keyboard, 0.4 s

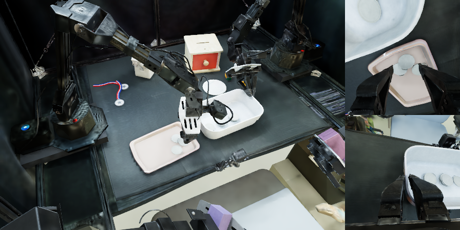R 296 608 671, 27 51 -81, -88 -20 -42, 5. L 42 638 503, 1 100 0, 7 0 -100, 47. Camera 680, 0 73 68, 100 0 0

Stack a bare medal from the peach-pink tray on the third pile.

R> x4
